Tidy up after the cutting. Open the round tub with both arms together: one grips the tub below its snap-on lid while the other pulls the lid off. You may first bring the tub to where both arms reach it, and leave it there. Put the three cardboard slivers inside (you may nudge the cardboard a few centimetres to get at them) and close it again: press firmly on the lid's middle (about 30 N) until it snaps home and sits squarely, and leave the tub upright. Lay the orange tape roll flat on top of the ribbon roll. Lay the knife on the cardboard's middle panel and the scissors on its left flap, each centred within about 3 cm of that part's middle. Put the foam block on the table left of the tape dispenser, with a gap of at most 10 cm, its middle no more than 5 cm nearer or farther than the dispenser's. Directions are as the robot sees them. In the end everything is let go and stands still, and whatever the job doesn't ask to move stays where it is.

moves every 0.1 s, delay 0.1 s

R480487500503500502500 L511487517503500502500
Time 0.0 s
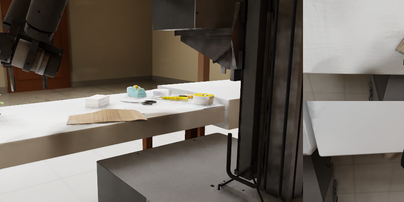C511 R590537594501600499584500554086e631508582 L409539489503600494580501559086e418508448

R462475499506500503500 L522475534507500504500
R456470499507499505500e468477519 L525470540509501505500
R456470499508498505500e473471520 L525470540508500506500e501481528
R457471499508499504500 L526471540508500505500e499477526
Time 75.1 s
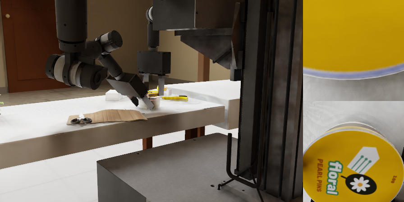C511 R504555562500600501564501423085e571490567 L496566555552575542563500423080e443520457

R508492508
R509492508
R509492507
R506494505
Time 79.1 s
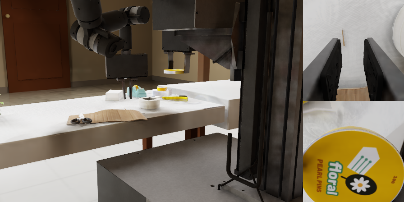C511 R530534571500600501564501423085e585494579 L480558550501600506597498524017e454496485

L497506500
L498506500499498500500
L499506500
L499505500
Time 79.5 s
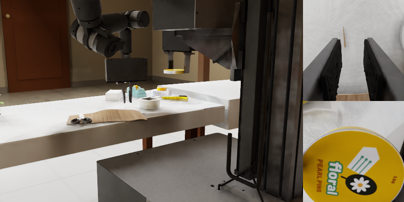C511 R530534571500600501564501423085e585494579 L479561549501600503596499527017e454495485

L498504500499499500500
L499504500
L499503500499499500500
L499503500
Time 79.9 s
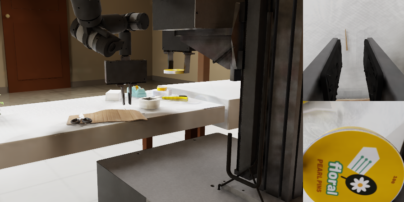C511 R530534571500600501564501423085e585494579 L479563549500600502596499528017e454494485

L499503500500499500500
L499503500
L499502500499499500500
L499502500
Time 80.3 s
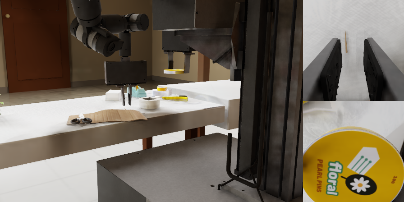C511 R530534571500600501564501423085e585494579 L479564549501600501596499529017e453494486

L500502500
L500502500
L499502500499499500500
L499502500
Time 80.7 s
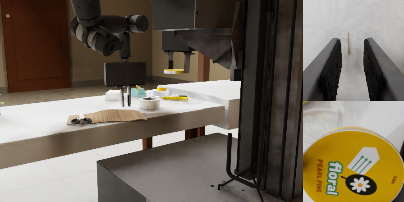C511 R530534571500600501564501423085e585494579 L478565549500600500595499530017e453493486

L499502500
L499502500
L500502500500499500500
L500502500
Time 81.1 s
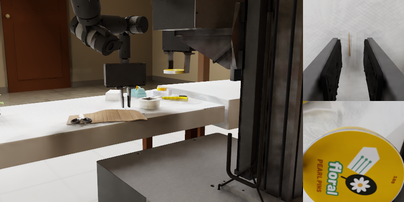C511 R530534571500600501564501423085e585494579 L478566549500600500595500531017e453492486

hold
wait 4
L500502500
L499503500
L499502500
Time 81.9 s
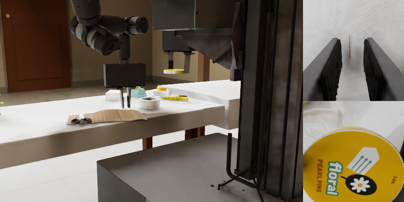C511 R530534571500600501564501423085e585494579 L478566550501600500595499531017e453493486

L499502499
L499502499
L499502500
L499502500
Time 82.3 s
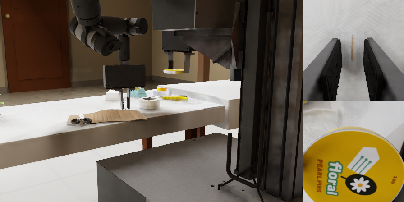C511 R530534571500600501564501423085e585494579 L477567549500600500595500532017e453493486

L499502500
L500502500
L500503500
L500503500
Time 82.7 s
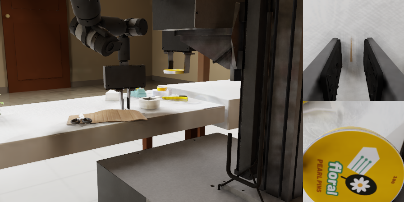C511 R530534571500600501564501423085e585494579 L477568549501600500595499532017e453493486

L500502500
L500502500
L500500500
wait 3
L500501500500500500495
L500501500500500500495
L500501500500500500495
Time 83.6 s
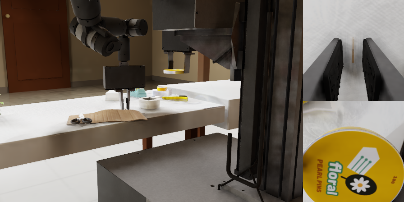C511 R530534571500600501564501423085e585494579 L477568549500600500595500532014e453493486

L501502498500500500495
L500500500500500500495
L500500501500500500495
L501500500500500500495
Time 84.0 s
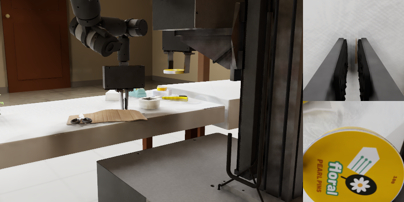C511 R530534571500600501564501423085e585494579 L476568549499600500595500532005e453493486

L501501498
hold
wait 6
L500489500
L500477499
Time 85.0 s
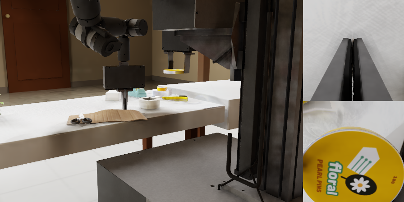C511 R530534571500600501564501423085e585494579 L477568549500600500595500531000e453492486

L514467506
L529461512
L519474509
L504493504
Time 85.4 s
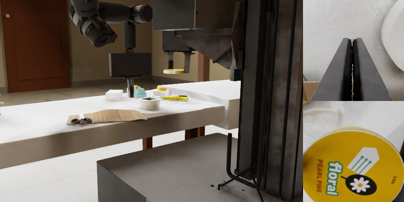C511 R530534571500600501564501423085e585494579 L484555551501600501595499532000e452483491

L499500501
hold
hold
L506500501504498499500
L512500503509496497500
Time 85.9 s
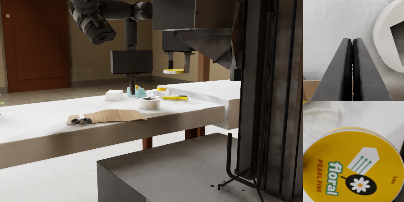C511 R530534571500600501564501423085e585494579 L485554552501600503595498532000e451481491

L513500503510497496500
L510500502507498497500e502526488
L509501502507497498500e506527488
L513500503509496497500
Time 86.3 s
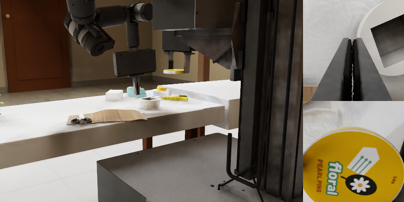C511 R530534571500600501564501423085e585494579 L489554553505599515593490536000e449492486

L514500503510496496500
L508501502507498498500e507522487
L509501501506498498500e512524486
L513500502508496497500
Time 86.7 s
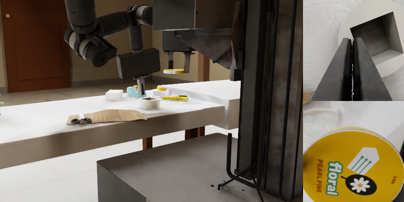C511 R530534571500600501564501423085e585494579 L494554554508596528590481539000e450501481

L510501501507497497500
L508500502506498498500
L509500502507497498500e513519486
L506500501504498498500e515517488
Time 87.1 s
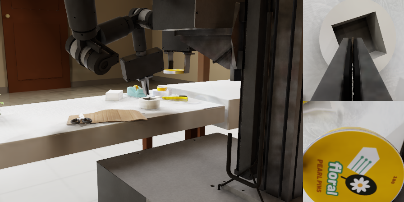C511 R530534571500600501564501423085e585494579 L499554555510592538588473540000e452507476

L503505500
L501506503
L500507503
L501506503e510505496
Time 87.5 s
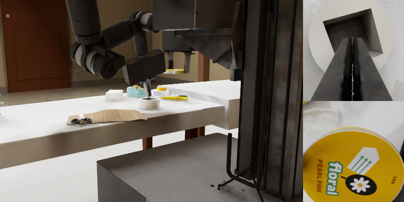C511 R530534571500600501564501423085e585494579 L500555555511591540587471541000e456512473

L501505503e512506496
L501505502
L501504502
L501504502
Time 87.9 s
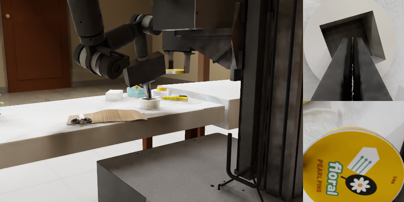C511 R530534571500600501564501423085e585494579 L500558557511591540587471541000e459513472

L500504502
L500503502
L501502502e507503498
L501502502e507503498
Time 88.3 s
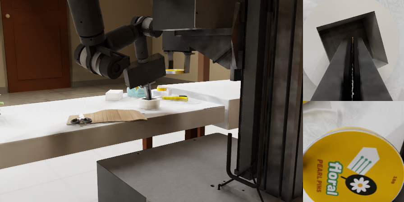C511 R530534571500600501564501423085e585494579 L500559557511591540587471541000e459513472

L500502501
L500502501
L501502501
L500502501
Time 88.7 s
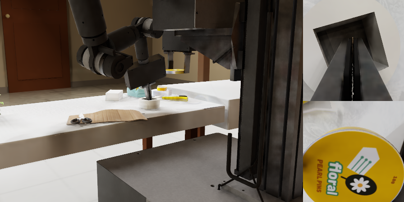C511 R530534571500600501564501423085e585494579 L501560558511591540587471541000e461514471

L500502501
L500502501
L500502501
L500502501
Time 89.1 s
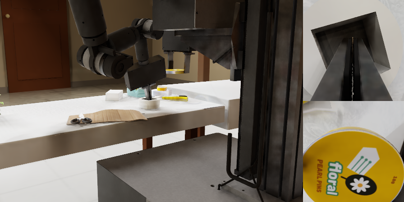C511 R530534571500600501564501423085e585494579 L501561558511591540587471541000e461514471

L501502501
L501502502
L500501501
hold
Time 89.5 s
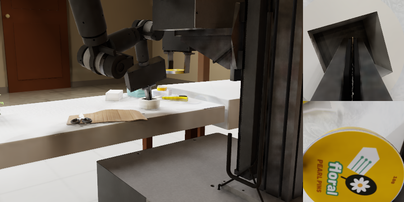C511 R530534571500600501564501423085e585494579 L501562559511591540587471541000e461514471

hold
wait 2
L500500501500500500515
L500500500500500500515
L500500500500500500505
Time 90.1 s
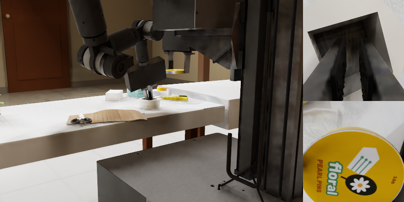C511 R530534571500600501564501423085e585494579 L501562559511591540587471541012e461514471

hold
hold
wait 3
L498486494
L497473488
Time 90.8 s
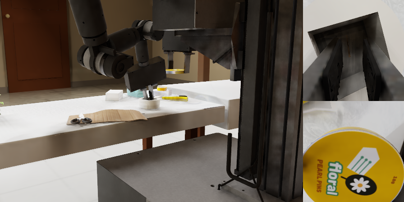C511 R530534571500600501564501423085e585494579 L501561558511591540587471541015e461514471

L496477489
L497483492
L494488493499500501500
L490493494497499501500
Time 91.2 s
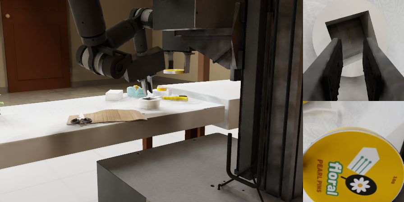C511 R530534571500600501564501423085e585494579 L499552554511591540587471541015e460513472

L489495494496498501500
L489494494496499501500
L489494494496499501500
L490494495496498500500
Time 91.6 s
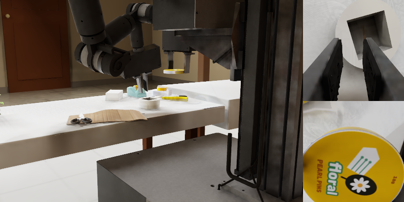C511 R530534571500600501564501423085e585494579 L495550551509593535586476544015e459511473

L490499494495498500500e490492505
L489503494495498501500e488492505
L487504494495498502500
L488504493495498501500
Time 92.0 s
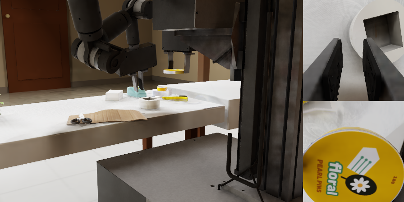C511 R530534571500600501564501423085e585494579 L490549549507596529585479548015e456509475

L488504493495498501500
L488505494495498501500
L490504495496499501500e491493503
L490504495495499501500e489493504
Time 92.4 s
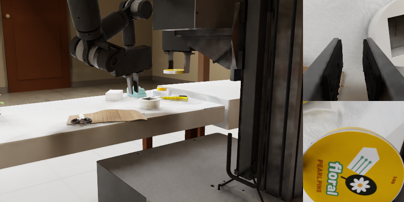C511 R530534571500600501564501423085e585494579 L485551546505598522584484552015e454507476

L489504494495498501500
L489504494495498501500
L488505494495498501500
L489505494495498501500
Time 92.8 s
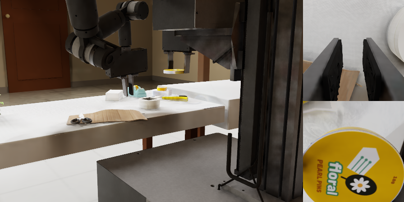C511 R530534571500600501564501423085e585494579 L481553544503599514583490555015e451505478

L489505493495498501500
L489505494495498501500e491494502
L490506495496499500500e489495501
L490506495498499500500
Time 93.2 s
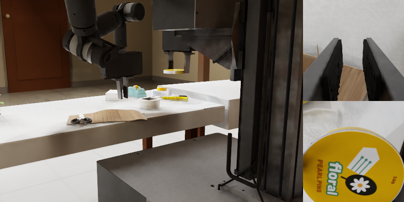C511 R530534571500600501564501423085e585494579 L476555541501600506582495558015e449503478

L492505495498499501500
L493505495
L493505496498499500500
L493505496
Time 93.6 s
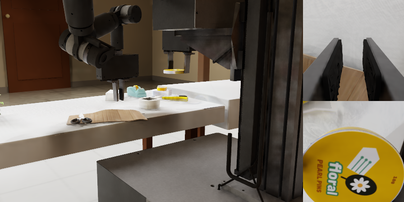C511 R530534571500600501564501423085e585494579 L472557539500600504581497559015e447503478

L495503497499500500500
L495504497498500501500
L496503498
L496502498
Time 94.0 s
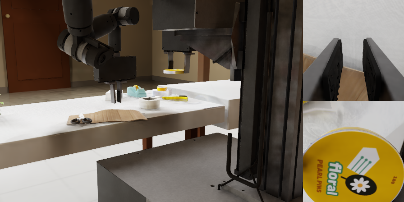C511 R530534571500600501564501423085e585494579 L470559538500600502580499559015e446503477

L496503498499499500500
L497503498
L498501499
L498501499
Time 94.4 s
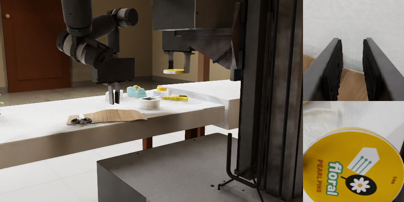C511 R530534571500600501564501423085e585494579 L468560537499600501580500560015e445504477

L498502498
L499502498
L498502499
L498502499
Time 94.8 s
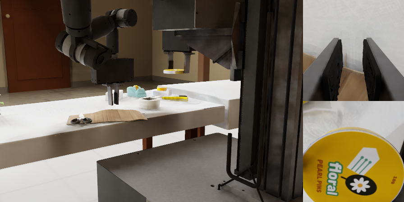C511 R530534571500600501564501423085e585494579 L467561536499600500580500560015e445504476

L499502499
L499502499
L498502499
L498502499
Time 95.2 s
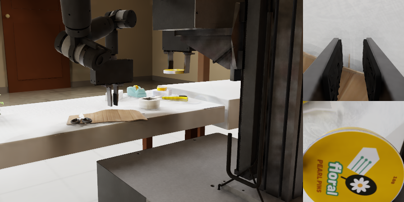C511 R530534571500600501564501423085e585494579 L467562536499600500580501560015e445505476

L499501499
L499501499
L498502499
L498502499
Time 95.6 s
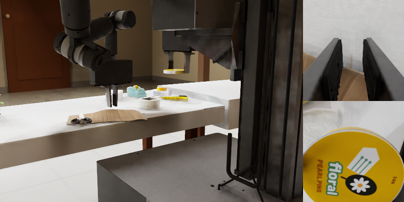C511 R530534571500600501564501423085e585494579 L466562535499600500580501560015e444505475

L498502499
hold
hold
hold
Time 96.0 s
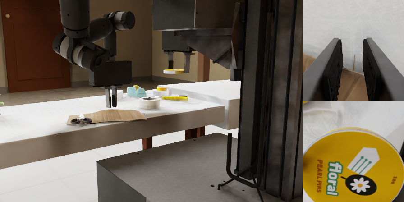C511 R530534571500600501564501423085e585494579 L466563535499600500580501560015e444505475

hold
L500502502
L500504503
L500506502
L500508501
L500508500
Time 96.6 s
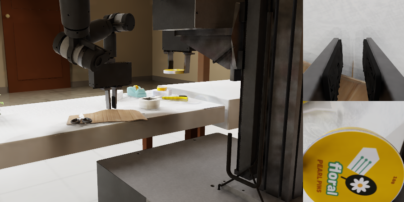C511 R530534571500600501564501423085e585494579 L466565536500600500580500560015e444506474

L502505497
L503502495
L504501495
L503500495
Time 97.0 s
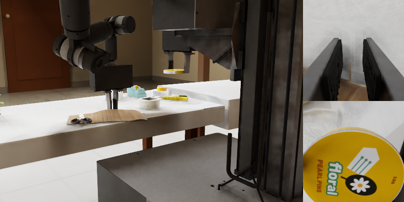C511 R530534571500600501564501423085e585494579 L467567535500600501580500560015e444507473

L503500496
L503501496
L502501496
L502501497
